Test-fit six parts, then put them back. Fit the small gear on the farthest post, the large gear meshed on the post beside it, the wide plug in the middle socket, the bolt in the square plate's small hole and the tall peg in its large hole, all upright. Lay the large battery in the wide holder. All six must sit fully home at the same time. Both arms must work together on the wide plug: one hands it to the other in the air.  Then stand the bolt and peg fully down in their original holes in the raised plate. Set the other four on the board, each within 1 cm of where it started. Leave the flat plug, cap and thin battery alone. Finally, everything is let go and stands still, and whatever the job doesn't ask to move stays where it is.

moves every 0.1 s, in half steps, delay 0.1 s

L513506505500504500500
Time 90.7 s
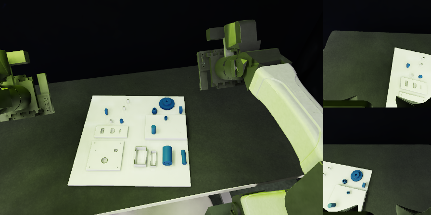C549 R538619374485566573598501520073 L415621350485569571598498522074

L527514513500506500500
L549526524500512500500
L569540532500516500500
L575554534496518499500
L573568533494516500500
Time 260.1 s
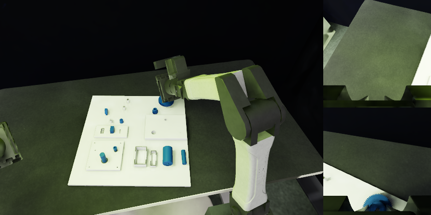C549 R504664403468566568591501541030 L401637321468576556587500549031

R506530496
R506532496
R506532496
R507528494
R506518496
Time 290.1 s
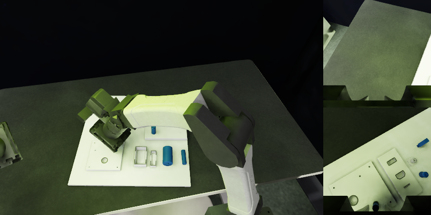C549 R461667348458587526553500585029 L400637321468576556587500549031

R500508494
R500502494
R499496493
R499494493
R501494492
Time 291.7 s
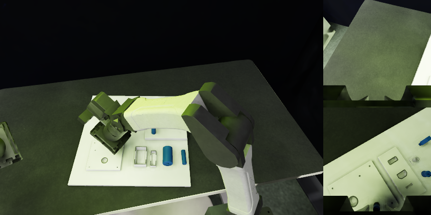C549 R461668347458587526553500585029 L400637321468576556587500549031

hold
hold
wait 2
R502500501500500500471
R502498501500500500471
R500496500500500500484
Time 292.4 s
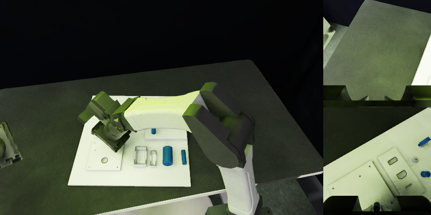C549 R461668347458587526553500585010 L400637321468576556587500549031

R502494501500500500491
R502474501500500500491
R502452501500500500491
R500434500
R502420501
R502434501
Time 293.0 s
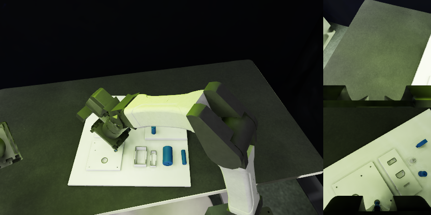C549 R460662347458587526553500585010 L400637321468576556587500549031

R502456501
R513468505497502497491
R521468513497506497491
R542440530497512497491
R561416548497518497491
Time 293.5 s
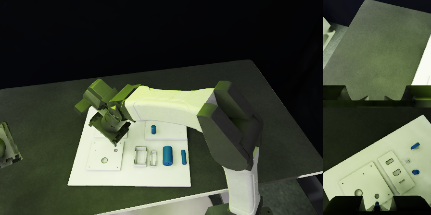C549 R463656347460588525554500584010 L400637321468576556587500549031

R576420558497524497491
R580438558495526496491
R583466546491524494491
R581486541488524491491
R581492541490524492491
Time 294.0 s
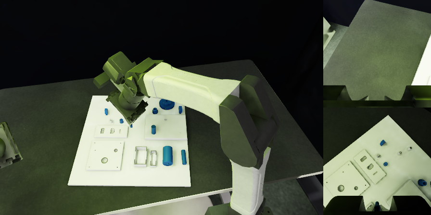C549 R478646359467590530568500573010 L400637321468576556587500549031

R577488546491524494491
R551486533494516498491
R551488535496516499491
R554496539496518499491
R561500546494520498491
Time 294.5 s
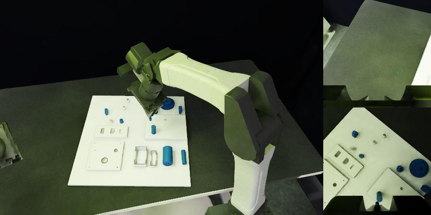C549 R491647366475592530578500563010 L400637321468576556587500549031

R565520547494520498491
R558538545495518496491
R544552535495514496491
R527552524495508496491
R521554523494506498491
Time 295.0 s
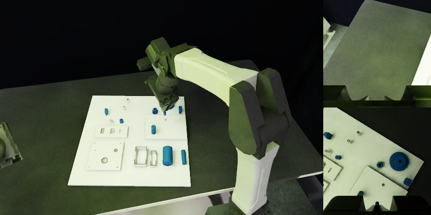C549 R503650373481593531586500552010 L400637321468576556587500549031

R517550526496506499491
R514542525
R506542522
R496540520
R492540520
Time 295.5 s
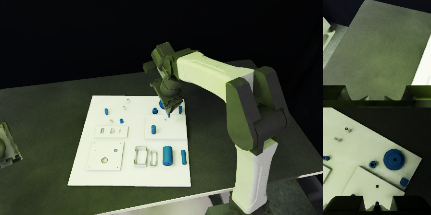C549 R506655376482593531587500549010 L400637321468576556587500549031

R494540519
R495538517
R495538517
R496536516
R497534514
